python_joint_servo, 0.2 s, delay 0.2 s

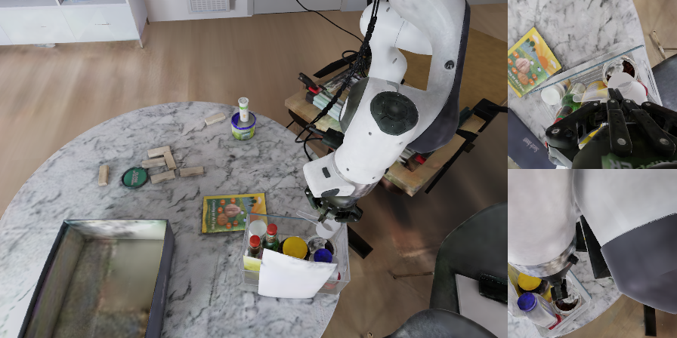R joints 16 15 9 -111 -12 127 13, 569 226 205, 5 -11 -99, -30 95 -12, 3. Camera 914 383 842, -39 -46 -80, -76 65 0
arm.servo_j([0.271, 0.256, 0.157, -1.938, -0.217, 2.217, 0.230])
arm.gripper.move(0.003)

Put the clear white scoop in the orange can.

arm.servo_j([0.298, 0.289, 0.154, -1.903, -0.280, 2.191, 0.245])
arm.gripper.move(0.000)
